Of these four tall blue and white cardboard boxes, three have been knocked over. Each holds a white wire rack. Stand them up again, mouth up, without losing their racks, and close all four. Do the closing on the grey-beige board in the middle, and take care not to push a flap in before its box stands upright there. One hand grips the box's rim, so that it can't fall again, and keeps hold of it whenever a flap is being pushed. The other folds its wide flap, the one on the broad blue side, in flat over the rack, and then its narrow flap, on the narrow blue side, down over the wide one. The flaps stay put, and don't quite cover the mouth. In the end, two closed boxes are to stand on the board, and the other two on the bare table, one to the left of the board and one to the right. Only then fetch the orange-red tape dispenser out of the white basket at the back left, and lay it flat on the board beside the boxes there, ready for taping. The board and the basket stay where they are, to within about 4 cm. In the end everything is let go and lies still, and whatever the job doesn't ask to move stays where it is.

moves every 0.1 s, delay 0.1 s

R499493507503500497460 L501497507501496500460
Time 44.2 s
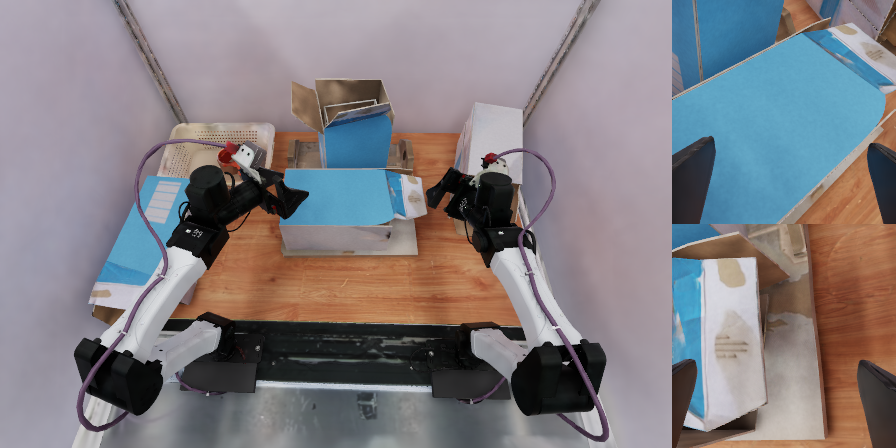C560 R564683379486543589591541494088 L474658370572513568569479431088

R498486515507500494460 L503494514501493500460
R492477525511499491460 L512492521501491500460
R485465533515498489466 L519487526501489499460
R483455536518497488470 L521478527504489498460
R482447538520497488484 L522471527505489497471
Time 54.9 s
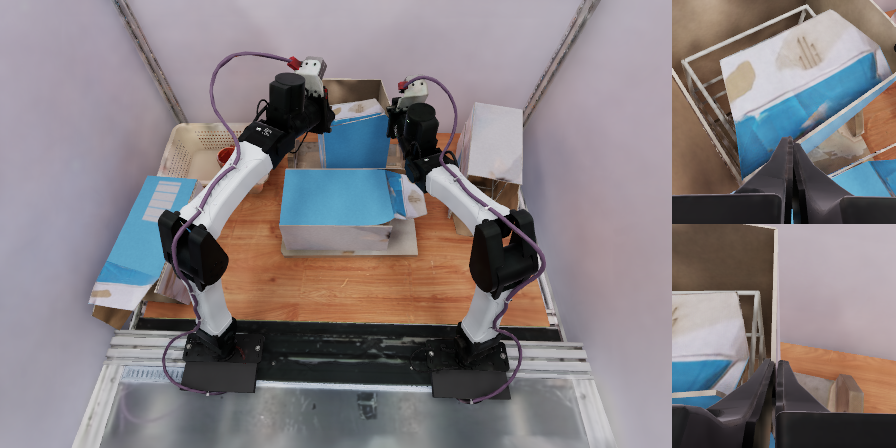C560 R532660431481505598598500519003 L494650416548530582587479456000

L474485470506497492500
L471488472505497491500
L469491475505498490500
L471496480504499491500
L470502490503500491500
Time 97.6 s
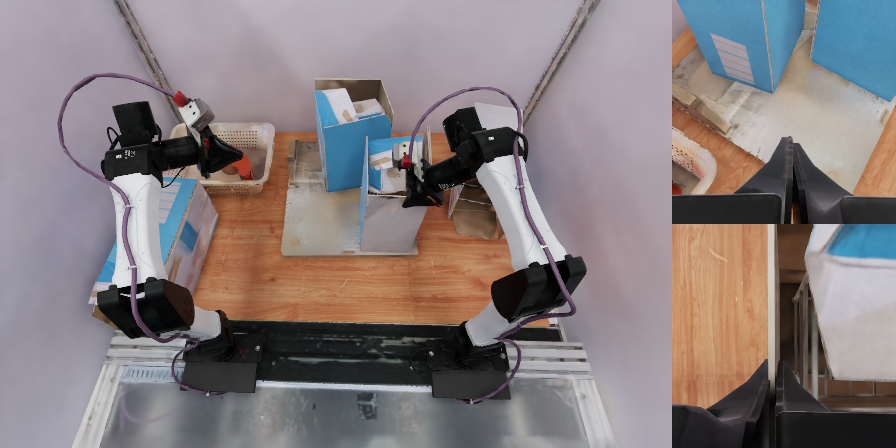C560 R534668361425566504502497600003 L446645380582528549551501414000

R510501495496504495517
R516502492495506493500
R512494490495507494500
R508486489494507496500
R502473489493507498500
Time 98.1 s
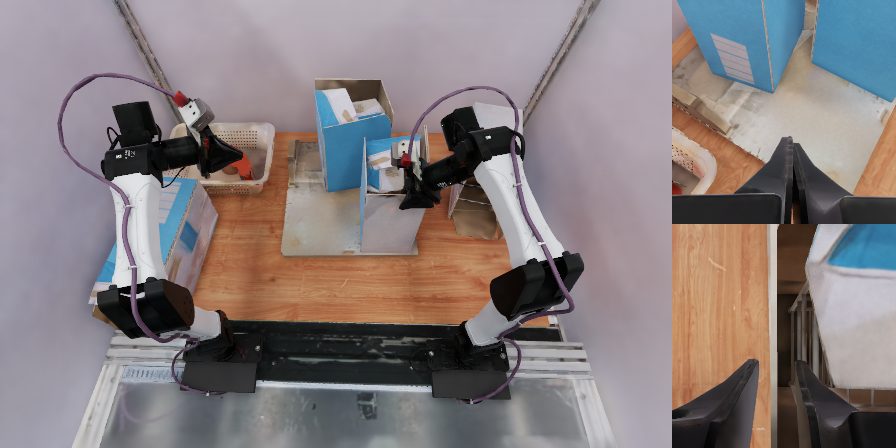C560 R532668362423564502501497600021 L446645381582528549551501414000

R498462490494507500500
R494456494495508502500
R493456497495509503500
R503457505495519507500
R513460513495529511500
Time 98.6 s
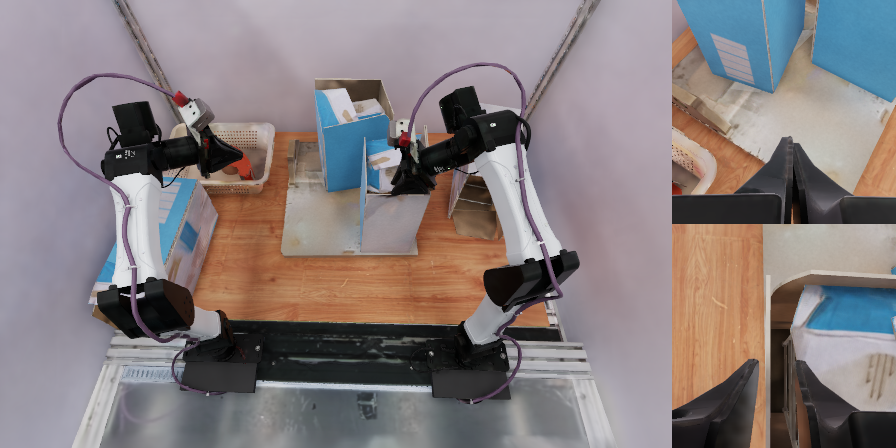C560 R525654364417556504501495600021 L446645381582528549551501414000

R527465517494538514500
R536463521496543516500
R541461523498546517500
R541462525499546519500
R542470527498547520505
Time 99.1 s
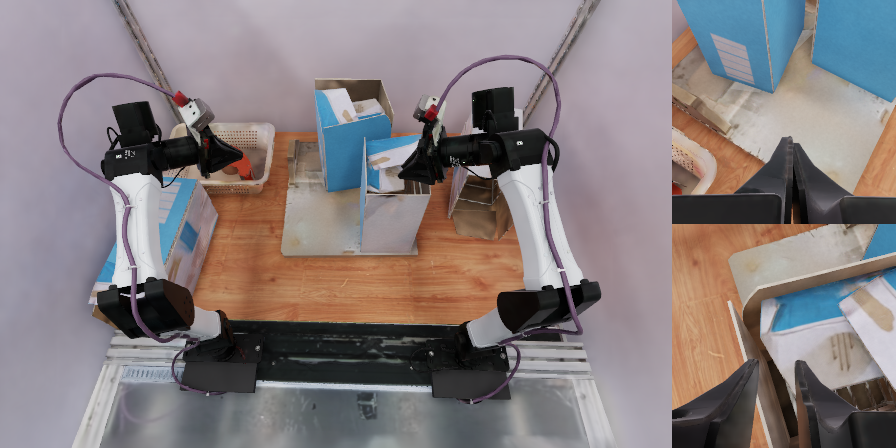C560 R531644368413540530535505594021 L446645381582528549551501414000

R545474530498548520505
R548476532499549521507
R551475532500550522500
R553478531501551524506
R555478529502551525500
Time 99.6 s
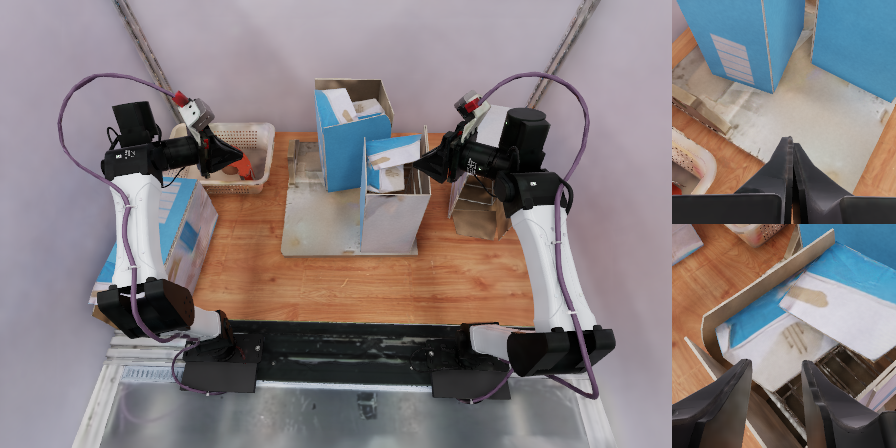C560 R541642374425523562566520572029 L446645380583528549551501414000

R558480527504551527506
R561480525506551528500
R564482523507552529505
R566482520509552530500
R569483517510552531505
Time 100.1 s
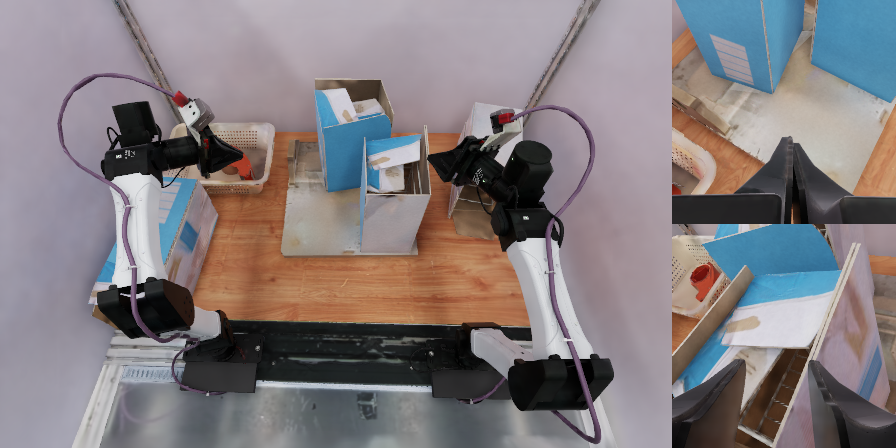C560 R552645380452509588582540541036 L446645380583527549551501414000

R571485514511552532500
R572487510513551532500
R571488506515550532500
R570491502516549533500
R571492498518549533500
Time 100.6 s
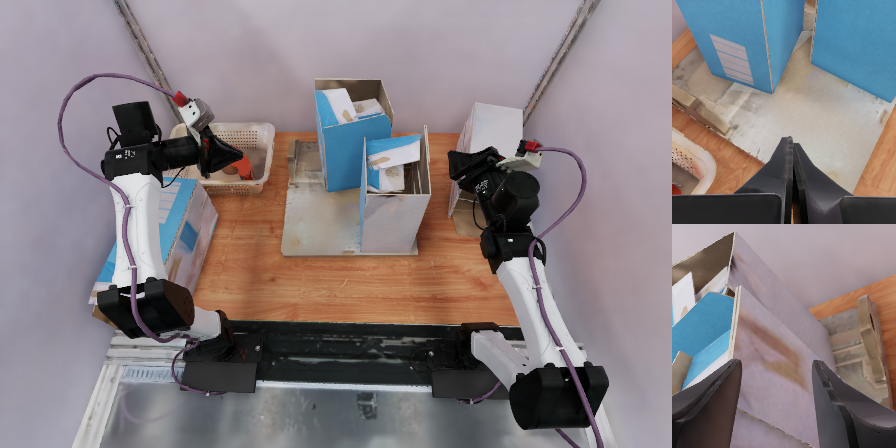C560 R566651385493497600579561507039 L446645380583527549551501414000

R572494494519549534500
R572497490520549534500
R571501487521549534500
R570507485521549534500
R568513482522548533500
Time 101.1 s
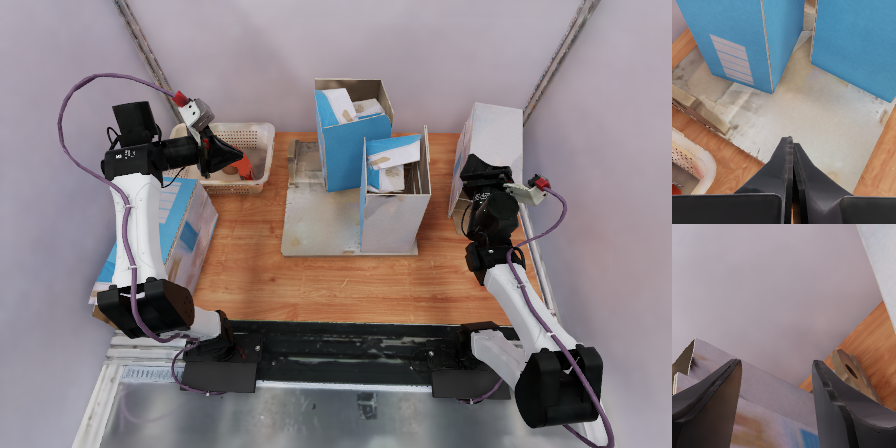C560 R580659386534490593557582488039 L446645380583527549551501414000

R566515479523548533500
R564519477524548532500
R561521476525548531500
R557526477526548528500
R553531478526548526500
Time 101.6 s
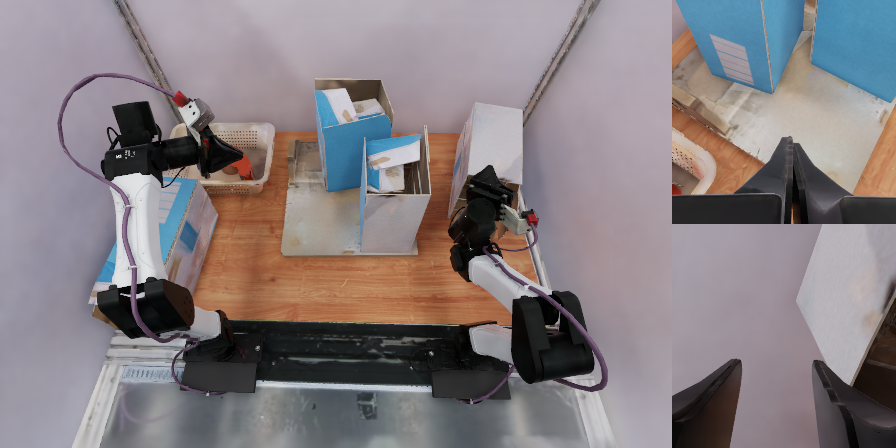C560 R594673387570493571525595484039 L446645380583527549551501414000

R546532483524545522500
R540528487522542518500
R527514496519532512500
R516506502516522508500
R512497496512517505500
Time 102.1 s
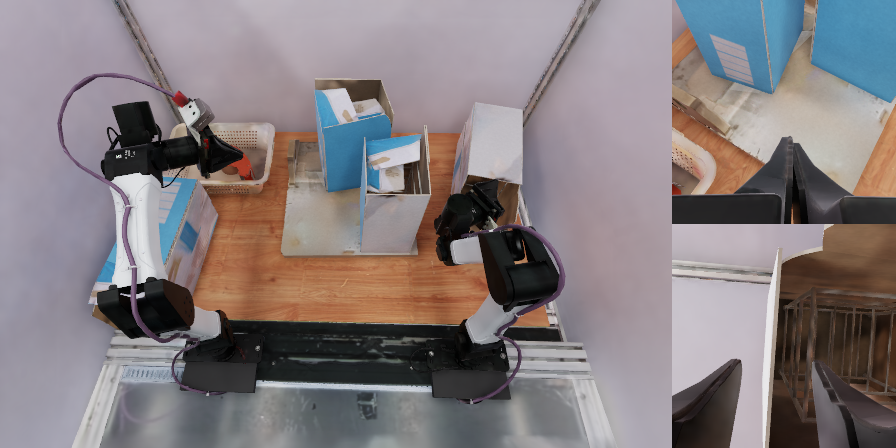C560 R602691390589499545505599491039 L446645380583527549551501414000

R513491491510515505500
R515485487509515504500
R517485486508516504500
R517487486506516503500
R517487486506515503500
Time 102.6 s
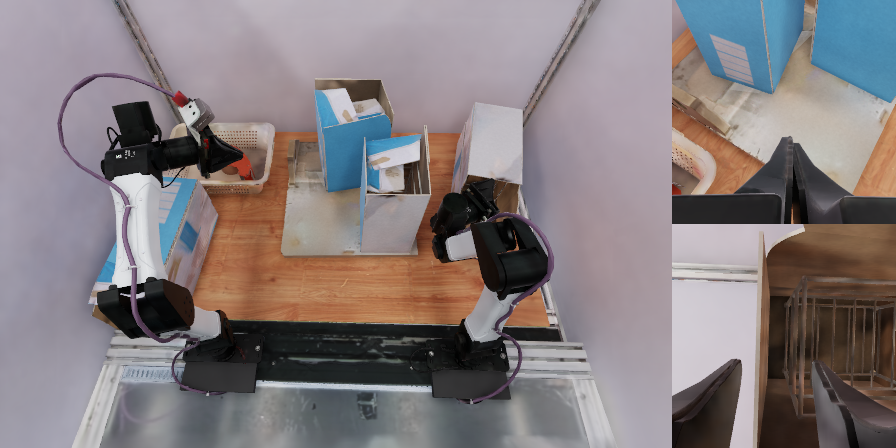C560 R601693392590499544503600496039 L446645380583527549551501414000

R516489486505514502500
R514493485503513501500
R512496486501511501500
R509498489501509501500
R507498492500506500500
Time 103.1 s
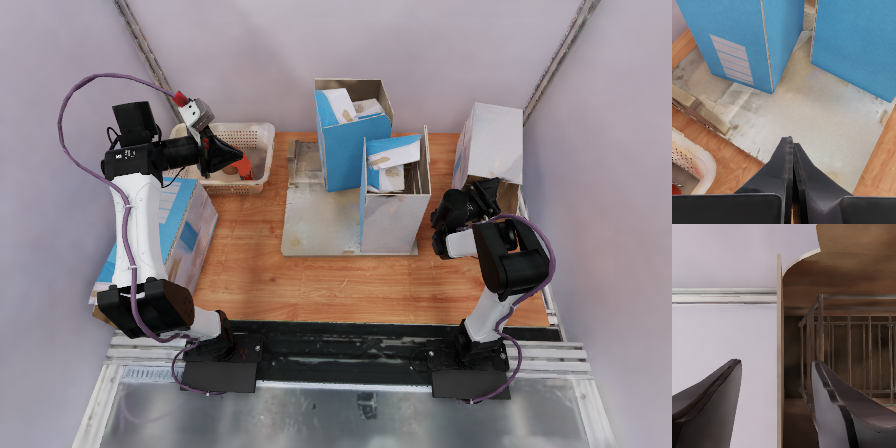C560 R603690390593499537501600501039 L446645380583527549551501414000

R504500495500503500500
R502502498
hold
hold
R499502501
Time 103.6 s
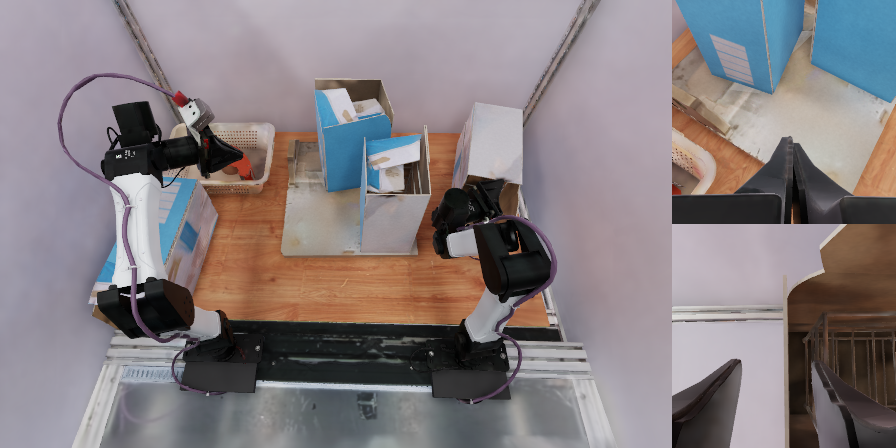C560 R605689388595499532500600502039 L446645380583527549551501414000

R499502501
R499502501
R499503501
R499503500
R500503500
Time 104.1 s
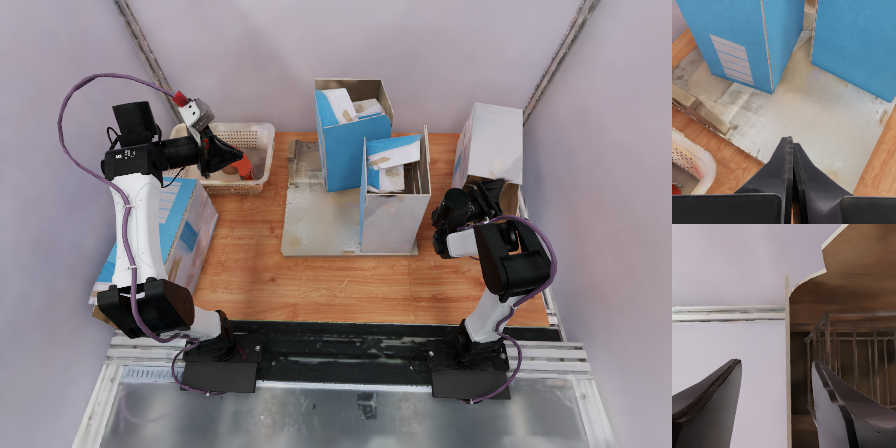C560 R605689388595499532500600503039 L446645380583527549551501414000

R500503500
R500503500
R500503500
R500503500
R501504511
R503505522498499500500
R506504532
R506499537
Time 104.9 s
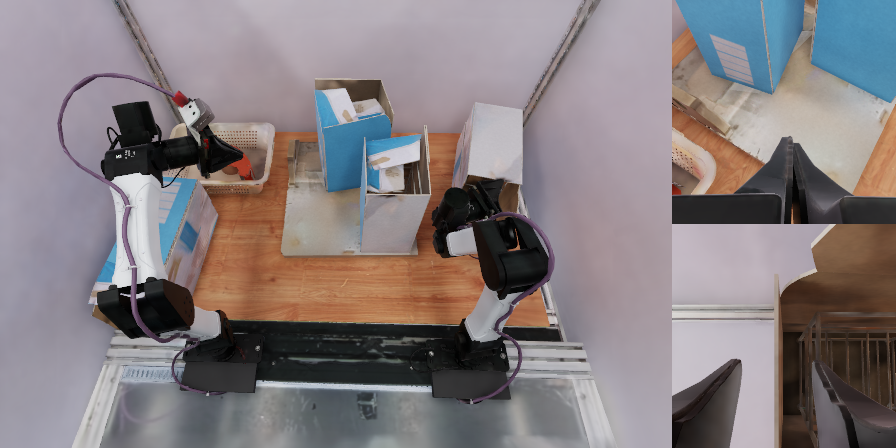C560 R606690391595499532501600500039 L446645380583527549551501414000

R505496531502500500500
R503497524
R501497515
R500494509
R500493506
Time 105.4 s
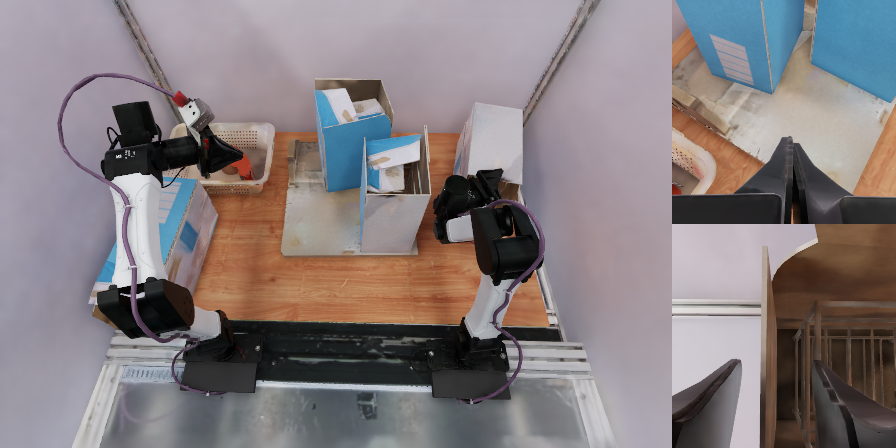C560 R608691399595499532501600499039 L446645380583527549551501414000

R500494506
R500494506
R500493505
R499501505498500501461
R499509503494500500461
R501506506487500501475
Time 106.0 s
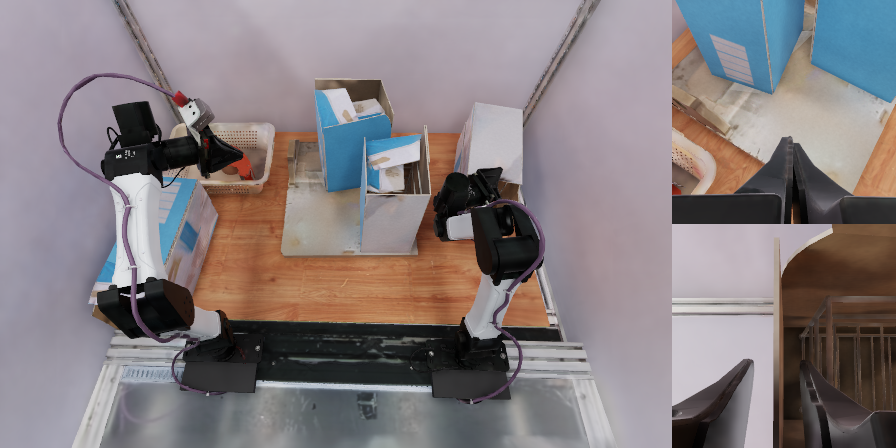C560 R608690400595499532501600500014 L446645380583527549551501414000

R503498510482500502500
R505486515480500503500
R506478515480499503500
R505478512486499503498
R503478510493500502498
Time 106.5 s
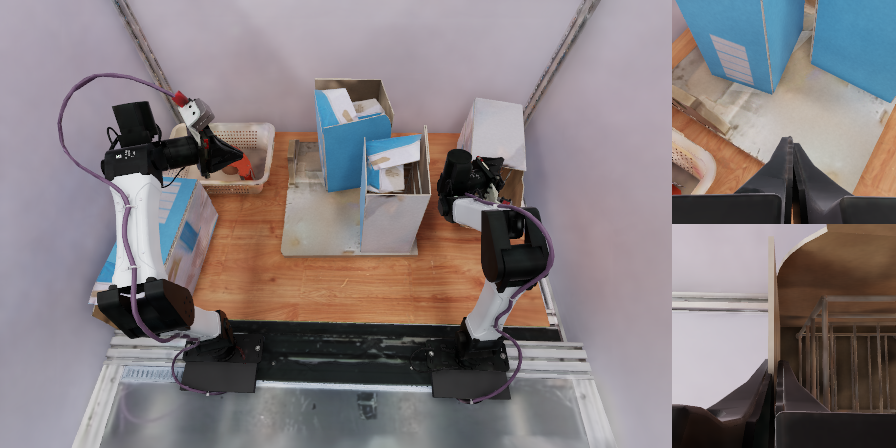C560 R609683407594506532498599489003 L446645380583527549551501414000

R501486503496500501498
R501491498
R501494496
R501494495
R501494495
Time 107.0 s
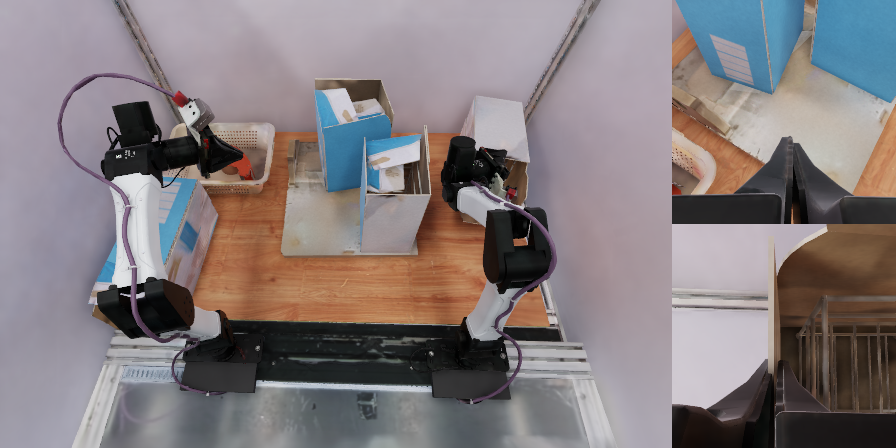C560 R610680410594508532497599484003 L446645380583527549551501414000

R500494495
R500494496
R501494496
R501496497
R500497498
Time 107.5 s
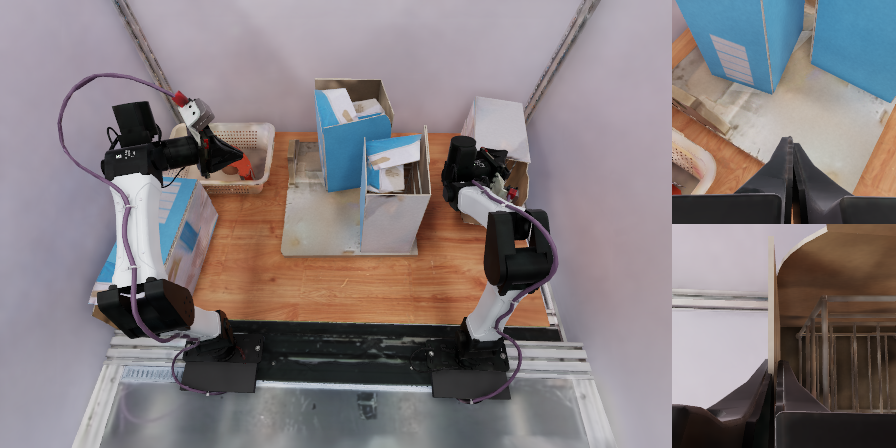C560 R610680409594509532496599483003 L446645380583527549551501414000

R500497499
R500498499
R500498499
R500498499
R501498499
R500498499
R500498499
R501498499
R500498499
R501498499
R501498499
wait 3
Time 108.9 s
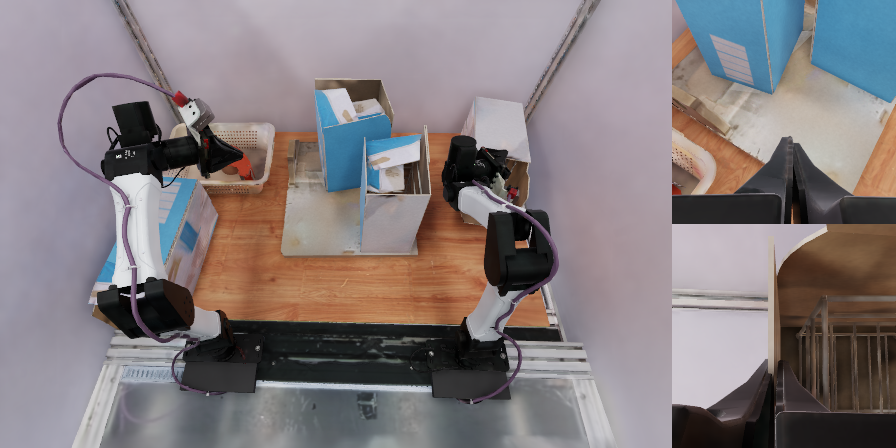C560 R610679409594509532496598483003 L446645380583527549551501414000

hold
R498489499502498501498
R495479498502494502498
R491466490496489501498
R487457483491484500498
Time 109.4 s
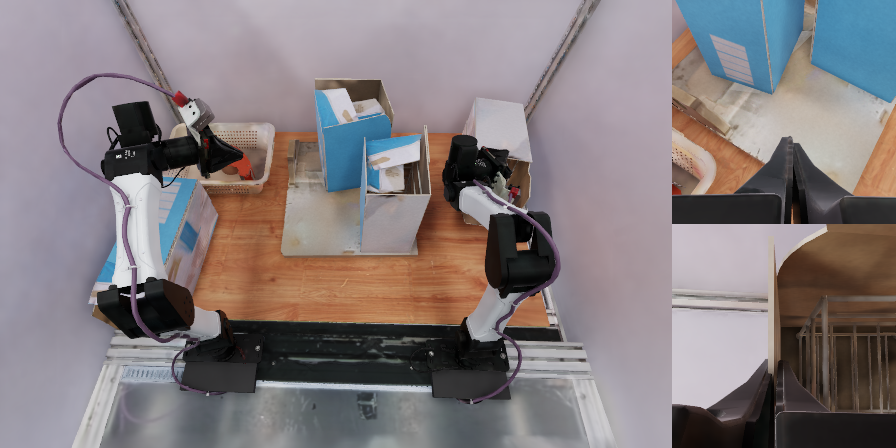C560 R611677408594509533497598480003 L446645380583527549551501414000

R482449478485478498498
R477448476479474495498
R473458481474473492498
R470466489471472490498
R467472496471471489498
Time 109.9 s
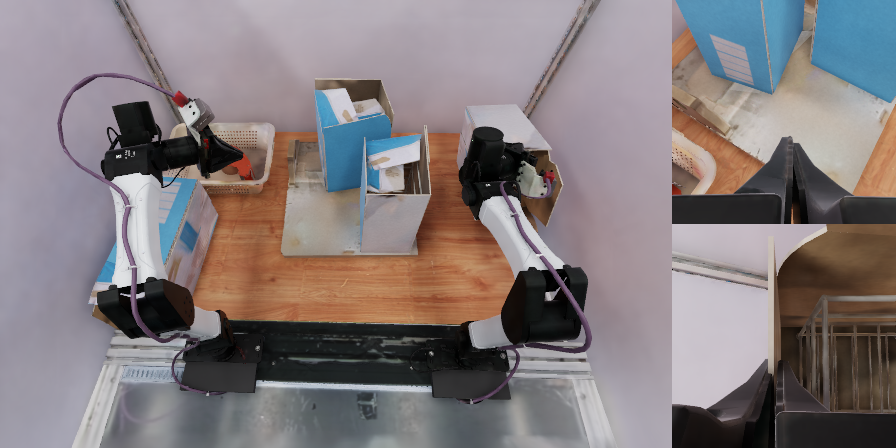C560 R607657395587512547509591460003 L446645380583527549551501414000

R466474498472470489498
R467479494473470489498
R467481491474470488498
R467489489475470488498
R467495488475470488498
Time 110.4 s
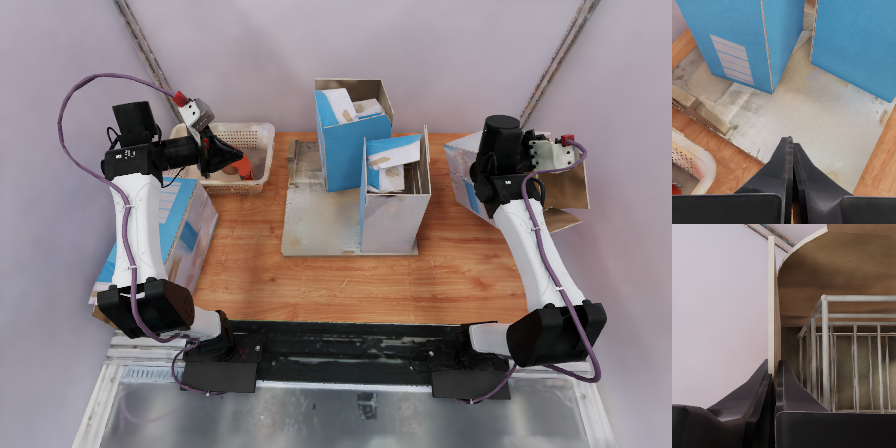C560 R599648390574520564536568437003 L446645380583527549551501414000

R467503488475469488498
R467508487474469488498
R466512486475469489498
R465515485475468489498
R465517483476468489498
